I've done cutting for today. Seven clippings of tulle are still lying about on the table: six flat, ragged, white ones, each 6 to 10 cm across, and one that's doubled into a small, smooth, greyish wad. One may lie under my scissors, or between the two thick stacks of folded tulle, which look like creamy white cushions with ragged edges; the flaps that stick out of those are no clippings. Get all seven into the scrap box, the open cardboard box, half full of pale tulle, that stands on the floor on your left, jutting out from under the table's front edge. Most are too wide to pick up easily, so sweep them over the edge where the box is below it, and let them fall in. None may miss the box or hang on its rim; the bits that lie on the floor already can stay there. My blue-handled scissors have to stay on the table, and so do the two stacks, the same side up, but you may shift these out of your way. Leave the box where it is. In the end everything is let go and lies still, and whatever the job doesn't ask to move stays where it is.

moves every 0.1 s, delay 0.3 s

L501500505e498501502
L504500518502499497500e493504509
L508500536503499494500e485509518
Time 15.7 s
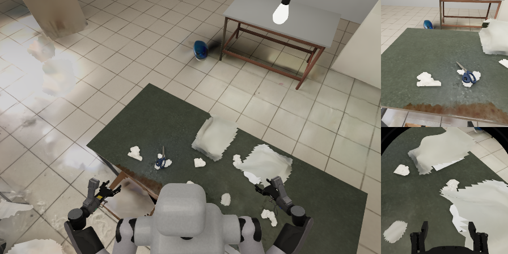C558 R602794340466558574591499543071e578770227 L393795337531556577593500463071e423769223

L513501550503499493500e478511527
L518502560502500493500e473511535
L522505564500500493500e470510541
L523508565497499495500e468506545
L522513559494500499500e467501547
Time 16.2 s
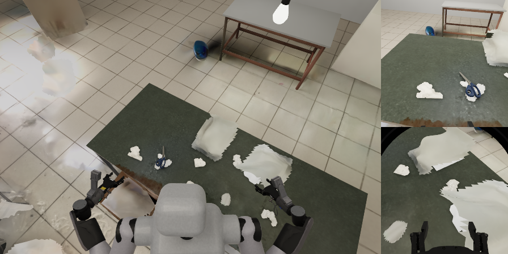C558 R602794340466558574591499543071e578770227 L396796352533551579594494465071e417771231

L517516552492500503500e468495547
L509519543490498506500e470491545
L501520533489498509500e473487541
L493519524489498510500e477485535
L487515516491497510500e481485528
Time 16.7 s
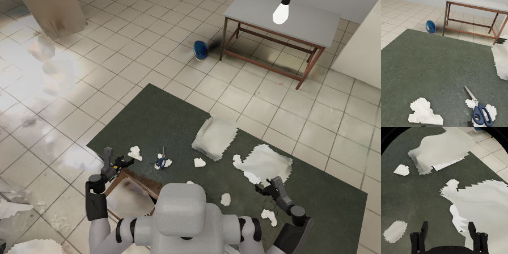C558 R602794340466558574591499543071e578770227 L404803381532558575595487470071e401772252

L486511510493497509500e486487520
L491506505495499506500e492492512
L496502502498500503500e497497506
hold
hold
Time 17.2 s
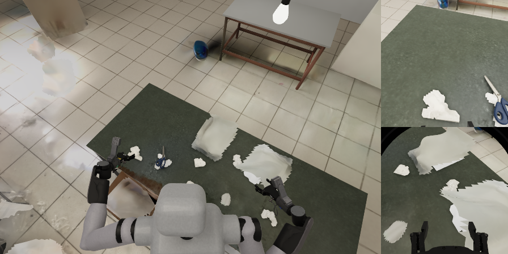C558 R602794340466558574591499543071e578770227 L400811390518573566597498476071e391766265

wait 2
L499502502e501501502
L497509507499498499500e503504508
L497517515499496497500e507507516
L497525522498495496500e510510524
L499531527497496496500e513510532
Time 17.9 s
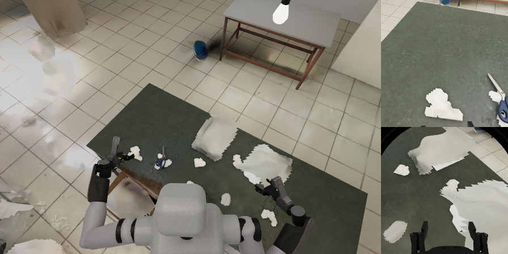C558 R602794340466558574591499543071e578770227 L398813391516575564597499477071e391766269

L503533532496496496500e516509538
L509533535496497497500e518506543
L512530537496498499500e519502546
L513526538496499500500e520497548
L513519538496499502500e520492548
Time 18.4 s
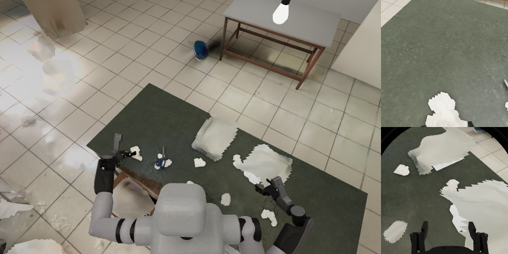C558 R602794340466558574591499543071e578770227 L397827403515577561599493485071e396770282

L512512535496500504500e519488545
L510505531497501505500e517486539
L506500526499501504500e514486532
L503498521499501504500e511488524
L501498512e508492515
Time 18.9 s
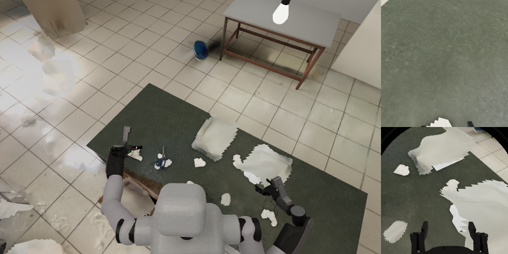C558 R602794340466558574591499543071e578770227 L402839419511583555599495487071e405768303

L502497506e503497506
L501499502
L502500501
L502500501
L502500501
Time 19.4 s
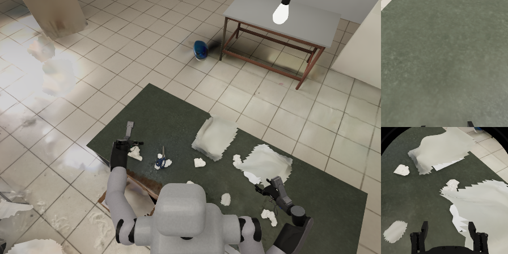C558 R602794340466558574591499543071e578770227 L403839426508584554599500486071e409763313

L502499501
L502499501
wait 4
L500502500500500500483
L500503500500500500483
L500505500500500500489
L499505500
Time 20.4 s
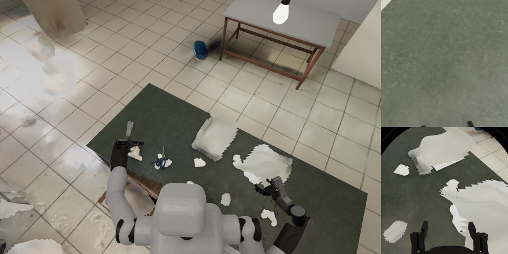C558 R602794340466558574591499543071e578770227 L403839427508584554599500486068e409763313

L499505499
L499504499
L500504499
L500505499
L499506500
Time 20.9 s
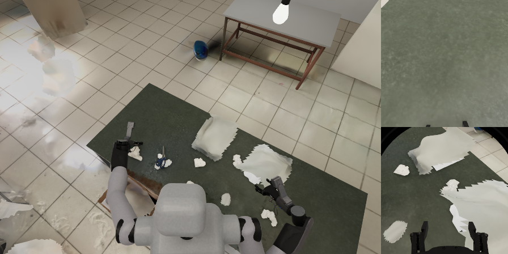C558 R602794340466558574591499543071e578770227 L403840427508584554599499486054e410763314

L499505500
L499504500
L499504499
L499504499
L500505499
